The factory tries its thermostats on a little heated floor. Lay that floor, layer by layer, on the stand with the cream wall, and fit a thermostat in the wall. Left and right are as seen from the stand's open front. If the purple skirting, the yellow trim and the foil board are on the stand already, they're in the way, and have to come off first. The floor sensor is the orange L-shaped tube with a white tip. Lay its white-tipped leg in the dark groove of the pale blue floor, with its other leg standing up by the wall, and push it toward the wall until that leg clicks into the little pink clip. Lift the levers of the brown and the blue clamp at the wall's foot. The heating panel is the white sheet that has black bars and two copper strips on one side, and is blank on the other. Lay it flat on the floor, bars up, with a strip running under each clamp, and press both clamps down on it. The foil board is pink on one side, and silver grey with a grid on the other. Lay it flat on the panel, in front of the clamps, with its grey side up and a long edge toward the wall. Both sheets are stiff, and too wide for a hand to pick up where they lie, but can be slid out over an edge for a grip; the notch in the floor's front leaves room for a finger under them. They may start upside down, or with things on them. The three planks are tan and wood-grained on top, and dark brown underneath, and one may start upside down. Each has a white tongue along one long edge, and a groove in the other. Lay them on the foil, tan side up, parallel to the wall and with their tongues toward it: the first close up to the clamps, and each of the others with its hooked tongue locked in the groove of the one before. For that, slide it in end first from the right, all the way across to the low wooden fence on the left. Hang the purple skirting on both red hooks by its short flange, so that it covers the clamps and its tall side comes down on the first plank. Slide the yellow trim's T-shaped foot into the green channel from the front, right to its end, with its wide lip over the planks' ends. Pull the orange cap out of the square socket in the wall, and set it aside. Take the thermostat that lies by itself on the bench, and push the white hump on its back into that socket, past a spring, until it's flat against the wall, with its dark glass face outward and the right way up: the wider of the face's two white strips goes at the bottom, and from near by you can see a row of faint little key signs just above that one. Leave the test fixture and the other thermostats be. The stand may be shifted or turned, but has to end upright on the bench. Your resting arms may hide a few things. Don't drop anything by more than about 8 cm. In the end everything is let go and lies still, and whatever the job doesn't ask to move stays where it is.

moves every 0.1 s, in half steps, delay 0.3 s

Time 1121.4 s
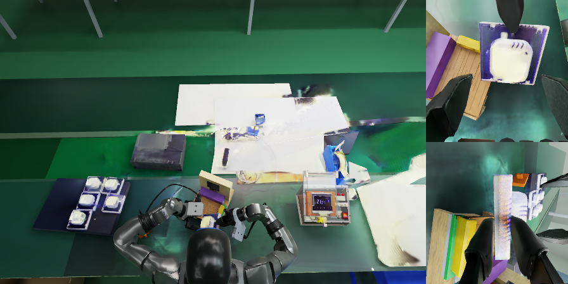C555 R493758329420559488440421509016e557740301 L479752331563577498493503400070e418716305

L509492520516468467474
L508492521516468467482
L506492523516468467474
L505492521516468467482
L502492520517468469477
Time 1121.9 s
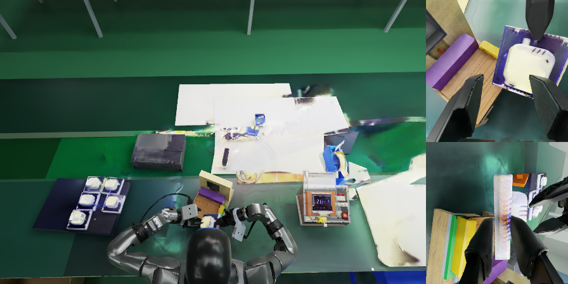C555 R493758329420559488440421509016e557740301 L480754335576561523521511403043e413719296

L504492519519468467485
L504492519519468467493
L502494520517468469500
L501498519517468471500
L500502517515468472500
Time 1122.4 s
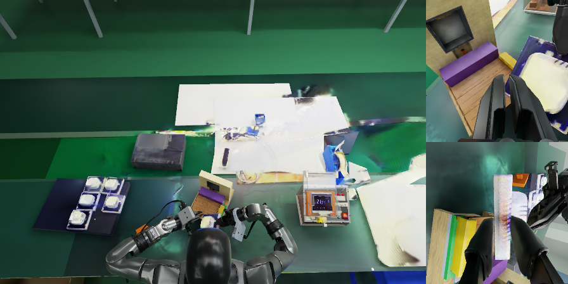C555 R493758329420559488440421509016e557740301 L480755339578539548548512413004e412725290

L499502516514468471500
L498504514514468471500e528562470
L496504512514468471500e534562469
L495502513515466472500
L497496510511478485500
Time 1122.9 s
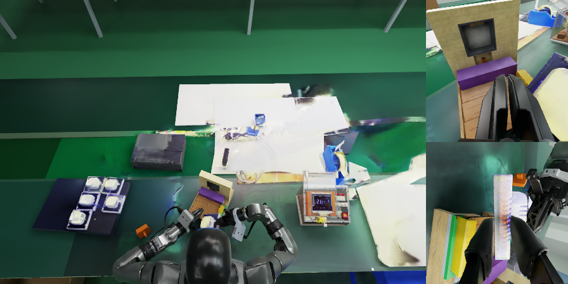C555 R493758329420559488440421509016e557740301 L481756343569516570570506429003e416736286

L500498500505492494500
L503500493
L504498492
L504498492
L506500491
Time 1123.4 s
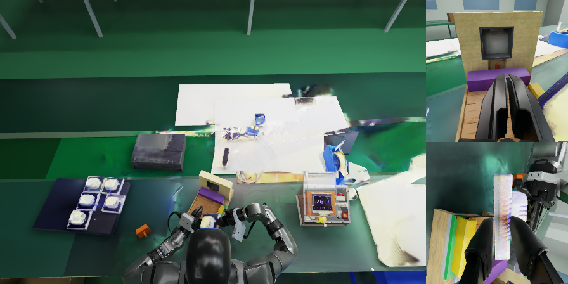C555 R493758329420559488440421509016e557740301 L480757347557502582582500443003e422745282

L505500494
L504500495
R521480505493508497490 L502498499
R544460511489518495490
R556446514488524494490
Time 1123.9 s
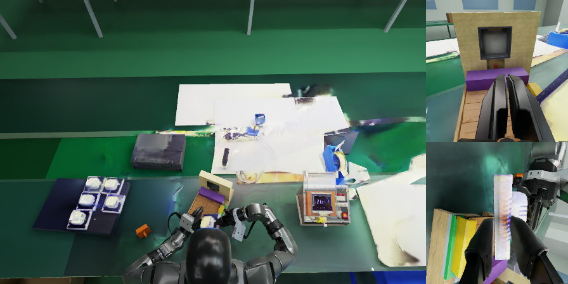C555 R493758329420559488440421509016e558739301 L480757346557502582582500443003e421745281

R535458508492516499490
R534458510489516498490
R545454512488520496490
R553450517487524492490
R539452517484528494490
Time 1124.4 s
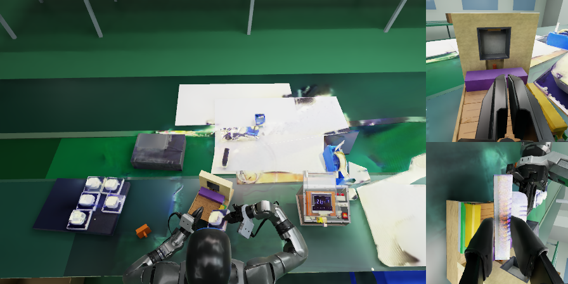C555 R502750331421561494439424522016e564731299 L481757346558501582582500442003e421745281

R529460521481534494490
R517470525480538489490
R507478524480538489490
R496486525480540489490
R491494526478542489490
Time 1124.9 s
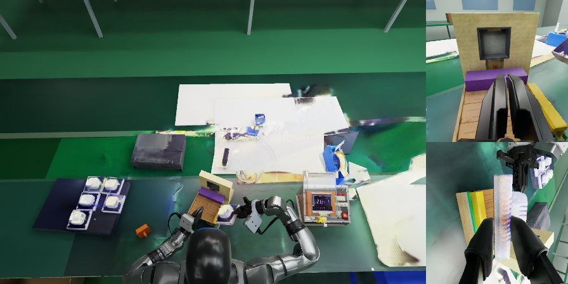C555 R511741334425566502441432543016e568721295 L481757346558501582582500442003e421745281

R487502526476542487490
R485508528476542487490
R482514527475544486490
R480516527477544484490
R480520527477544484490
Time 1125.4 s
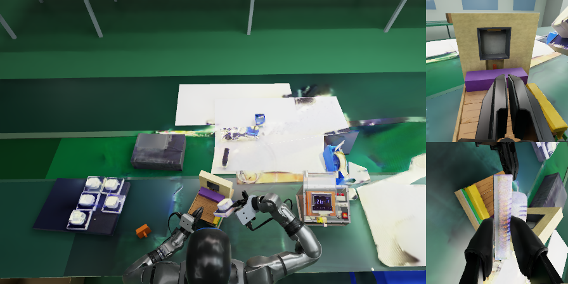C555 R508738339431572512453444568016e568716298 L481757346558501582582500442003e421745281

R482522530479546483490
R484520533479546483490
R484518533480548482490
R484516533480548482490
R485516535480548482490
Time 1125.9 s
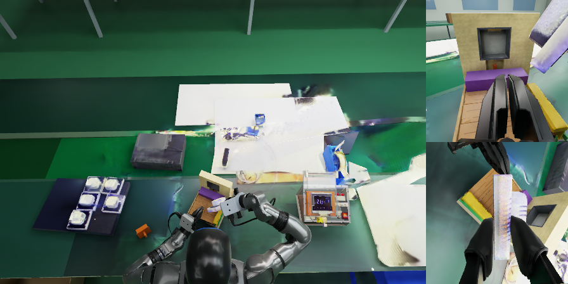C555 R500740342441580515470461587016e561715309 L481756346557501582582500443003e421745281

R486512539481548484490
R483510539482548485490
R480506538482548485490
R478504538484546487490 L505500497
R478502538485546486490 L505498497
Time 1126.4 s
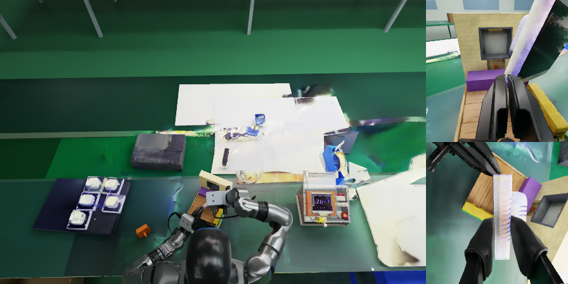C555 R494743346456589515494480598016e547712321 L480757346557502582582500443002e421745281

R482504537484546487490
R485504538486544488490
R484504533485540489490
R493502522490528492490
R505500528495520493490
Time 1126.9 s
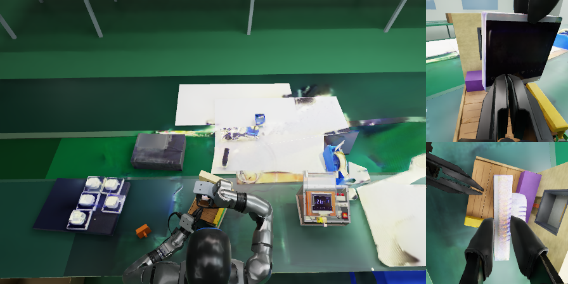C555 R487746351470594513523494597016e530708326 L481757346558502582582500442002e421745281

R510498532499516496490
R505496531499512496490
R507494527502508496490
R512492528505504497490
R515492529508502497490
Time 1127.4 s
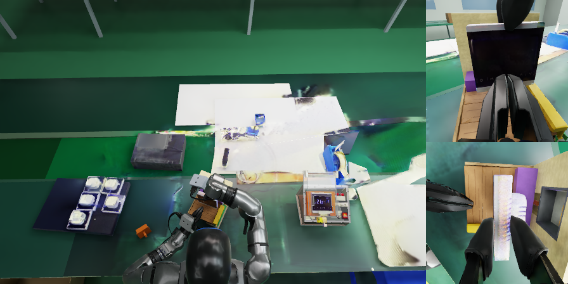C555 R485748355476597509538501592016e522705326 L481757346558502582582500442002e421745281

R514492527506502498490
R514490527508502497490
R513488522507504495490e498482497
R509488516507502495490e498482497
R508488511
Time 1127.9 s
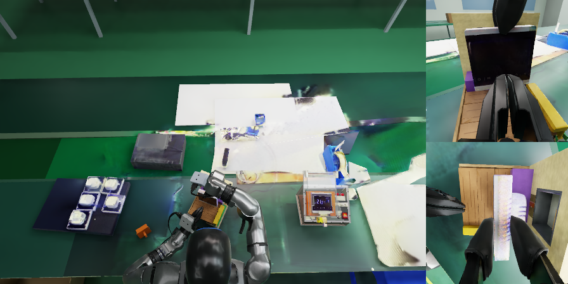C555 R485749358476597508539502592016e520704326 L481757346557501582582500443002e421745281

R510490510
R509488513506504498490
R508490511506504498490
R505492507
R503494505
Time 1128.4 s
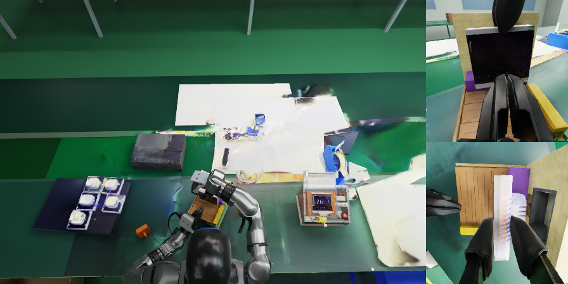C555 R486749359477597508540501592016e520703326 L481757346557501582582500443002e421745281

hold
hold
hold
hold
R501500504501498502490
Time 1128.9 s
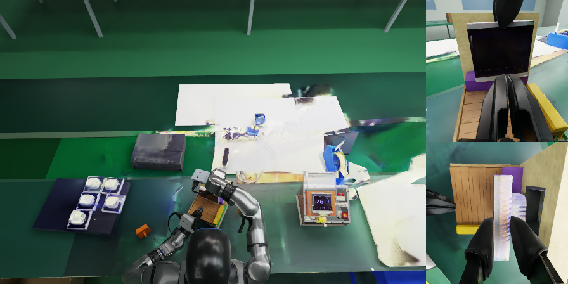C555 R487748360478597511541499591016e520702326 L481757346557501582582500443002e421745281

R502498510501498504490
R504498509
R505500511502500503490
R505500511502500503490
R503502508
R501502504
hold
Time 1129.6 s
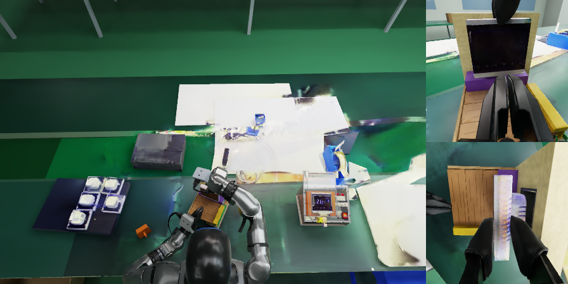C555 R487747362476596512540499591016e521702326 L481757346557501582582500443002e421745281

R500504500
R500504497
R502504503
R505504507
R506504513
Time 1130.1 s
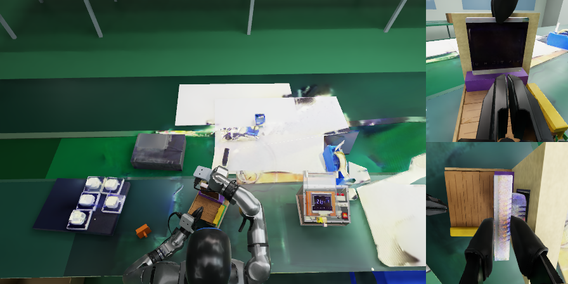C555 R488747363475596513540499591016e521702326 L481757346557501582582500443002e421745281

R505502514
R505500514
R508498514
R506498513
R505498511
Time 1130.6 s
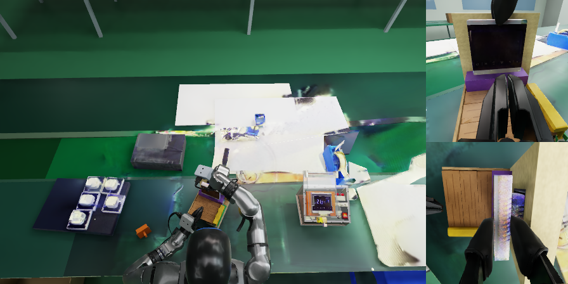C555 R488747365474596511540501591016e521702326 L481757346557501582582500443002e421745281

R507500510
R507500510
R506500508
R507500510
R506500508
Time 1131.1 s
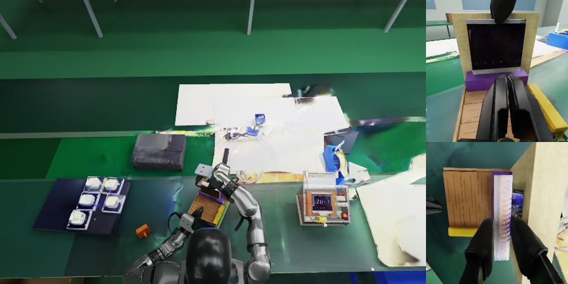C555 R488747365473596509540502592016e520702326 L481757346557501582582500443002e421745281

R500500500500500500490
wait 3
L511500519
L520500539
L524506549
L519512545
L515512536
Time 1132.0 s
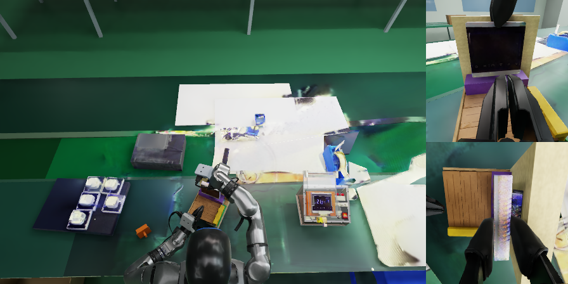C555 R488747365473596510539502592016e520702326 L482755348557500582582500443002e422746283

L511510529
L510508525
L508506521
L508504519
L507504517
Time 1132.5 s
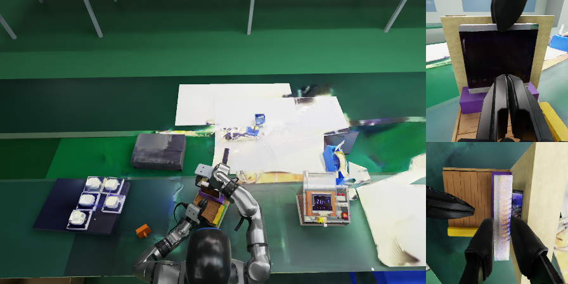C555 R488747365473596510540502592016e520702326 L486756356557500582582501443002e428749290

L505502514
L505502514
L506500515
L505500511
L502502506
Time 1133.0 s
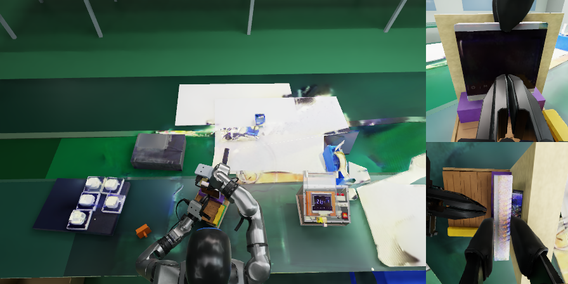C555 R488747365473596510540502592016e520702326 L488757360557501582582501443002e430749293

hold
hold
hold
hold
L501498504
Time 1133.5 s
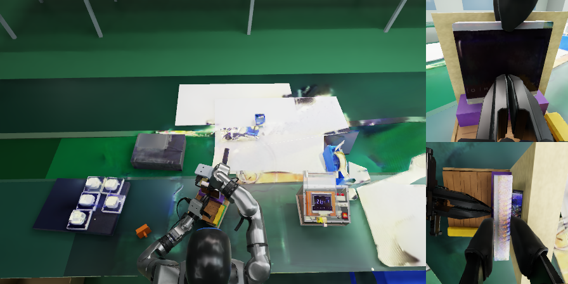C555 R488747365473596510540502592016e520702326 L488757361557501582582501443002e431750294

L501498504
R501500502 L501498504
L501498504
L501498504
R501500502 L501498504
L501498504
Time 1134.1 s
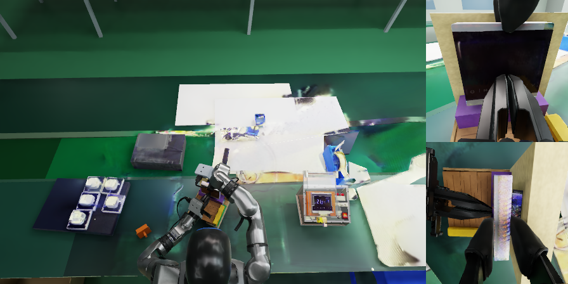C555 R488747366473596510540502592016e520702326 L489757362557502582582500443002e431749294

L501498504
R501500502502500499514 L501498504
L502496506
R503488500 L502496506
R505480504502500499492 L501494504
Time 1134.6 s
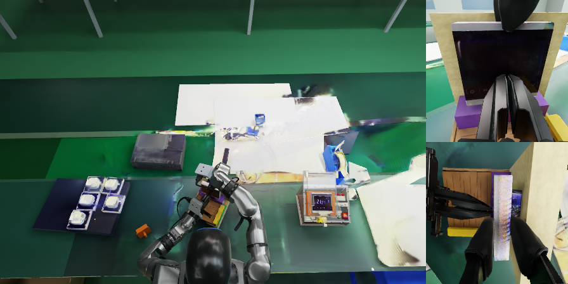C555 R488747366473596510540502592017e520702326 L489757362558502582582500442002e431749294

R507474503502500499491 L500494503
R507484500500502500495 L500494503
R501490492 L500494503
R499490491 L500496503
R499486491494498502500 L500496503
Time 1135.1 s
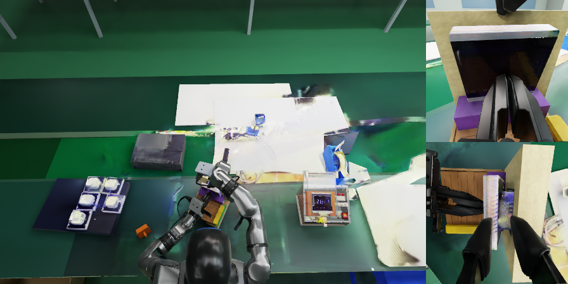C555 R489743367474596512540499592019e519700325 L489757362558502582582500442002e431749295

R498486490494498502500 L500496503
R498488490494498502500 L500496503
R495494489495498503500 L500496503
R496498491495498503500 L501496504
R493502490493498505500 L501496504
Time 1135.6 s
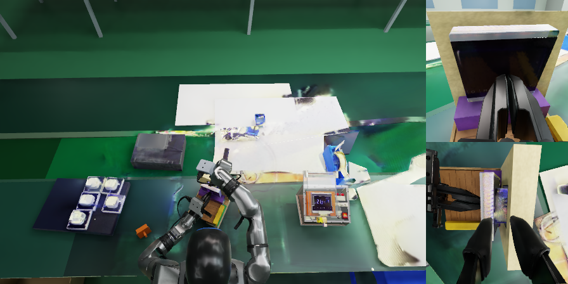C555 R491740367475596513540498591019e520698325 L489757362558502582582500442002e431749295

R490502490493498505500 L501496504
R490502490493498505500 L500496503
R491504487494498502500 L500496503
R490502490494498502500 L500496503
R493502493 L500496503
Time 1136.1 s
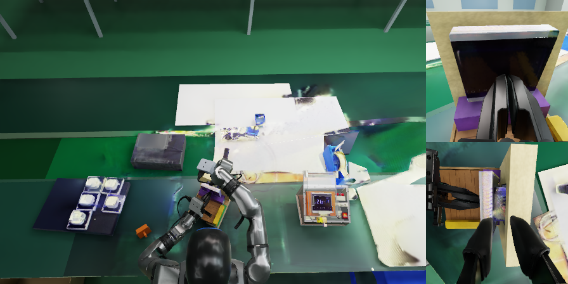C555 R491739367475596513541498591019e520698325 L489757362558502582582500442002e431749295

L500496503
L500496503
L500496503
L500496503
R510498503500500497531 L500496503
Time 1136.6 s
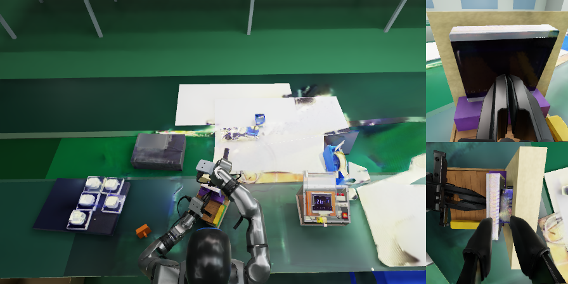C555 R490740366473596510540501592019e519698324 L489757362558502582582500442002e431749295

R518498505502502496531 L500496503
R525498507501502494540 L500496503
R527498510501502492534 L500496503
R519498509501502494521 L500496503
R512500506502502496505 L500496503
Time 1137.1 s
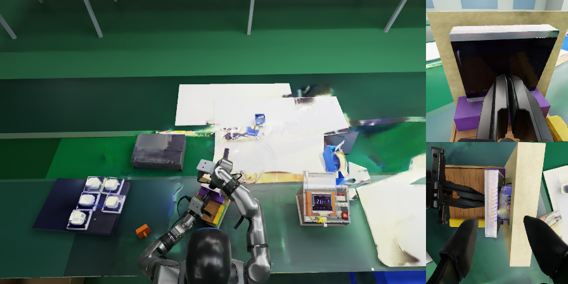C555 R492740366475596510540501592054e519698324 L489757362558502582582500442002e431749295

R501516504 L500496503
R497528507 L500496503
R496530505 L500496503
R493526505 L500496503
R492524503 L500496503
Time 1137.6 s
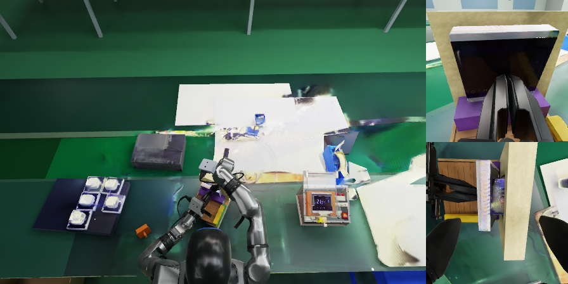C555 R494741367477597511541499591081e520698325 L489757362558502582582500442002e431749295

R494522502 L500496503
R497520502 L500496503
R495520503 L500496503
R494516502 L500496503
R498508501498500501495 L500496503
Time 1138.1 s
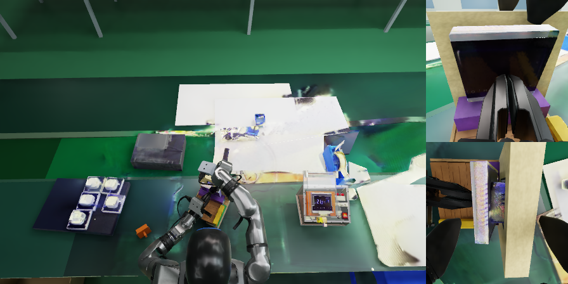C555 R493746368478597511541499591081e519701325 L489757362558502582582500442002e431749295

R501504502498500501495 L500496503
R501504502498500501493 L500496503
R501506502500500500495 L500496503
R504506502500500500492 L500496503
R504506502499500498494 L500496503
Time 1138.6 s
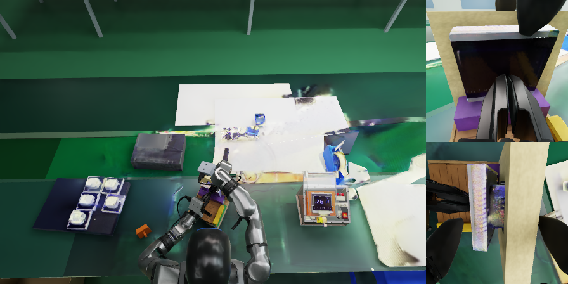C555 R492747369477597511541499591075e518702325 L489757362558502582582500442002e431749295

R504504502499500498492 L500496503
R505504504500502497494 L500496503
R505502504502500499495 L500496503
R505502504 L500496503
R505502504 L500496503
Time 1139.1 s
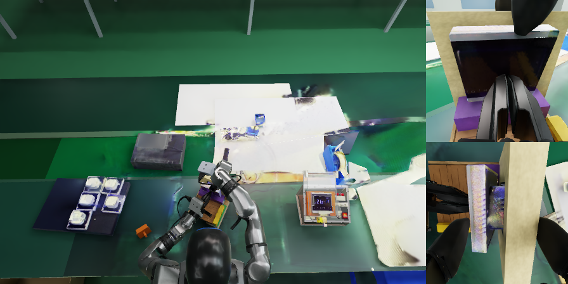C555 R492748369477597511541500591063e518702325 L489757362558502582582500442002e431749295

R505502504 L500496503
R504502502
R504502502
R504502502
R502502503
R502502503
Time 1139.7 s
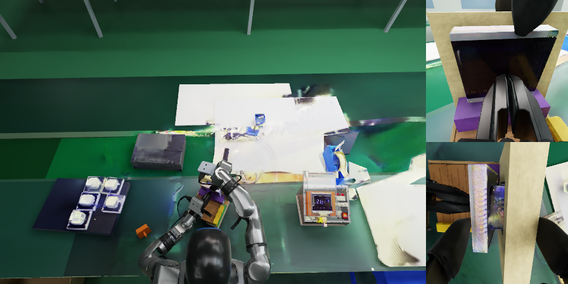C555 R492748369477597511540500592061e518703325 L489757363558502581582500442002e432749295

R504502502
hold
hold
hold
hold
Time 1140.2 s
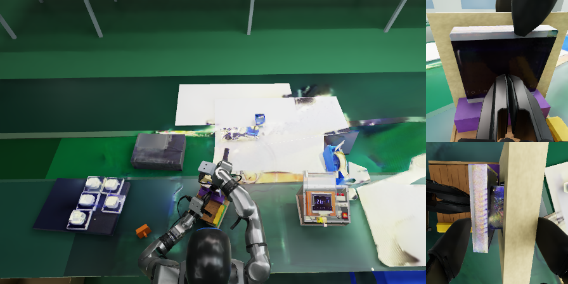C555 R492748369476597511540500591060e518703325 L489757363558502582582500442002e432749295

R502502503499502498495 L500498503502498499500
R502502503 L501498504
R505502504500500500494 L501498504
L500500503
R496500498498498501495 L501504502
R493498497 L501506502500500500500
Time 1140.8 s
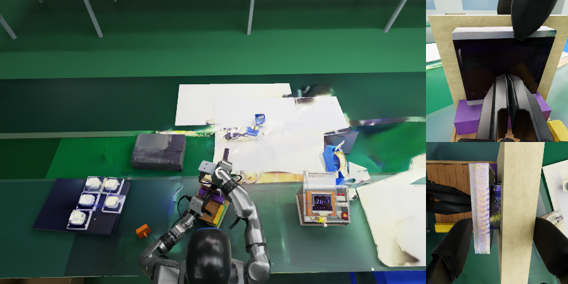C555 R493748370477597511542499591056e517703325 L489756363557501582582499443002e432750295

R496496498 L500508500
R495496496 L499508498
R493498497498496501490 L500508500
R493498497497496502491 L502506503
R494498499498498501460 L503506505
